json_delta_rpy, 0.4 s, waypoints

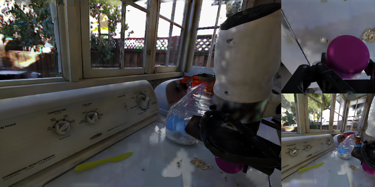R 446 297 67, 2 -38 -92, 100 6 -1, 64. Camera 347 679 313, 78 -57 -26, -57 -82 7

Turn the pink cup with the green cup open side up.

{"arm": {"position": {"x": 6.8, "y": 12.6, "z": -37.9}, "rotation": {"roll": -20.5, "pitch": -2.0, "yaw": 5.1}, "grip": 0.27}}
